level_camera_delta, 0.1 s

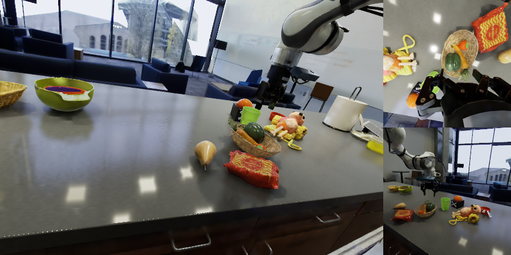R 324 174 707, -2 100 0, -80 -2 -59, 88. Camera 336, 9 40 91, 98 -22 0

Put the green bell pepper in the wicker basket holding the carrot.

R501499504499500497500
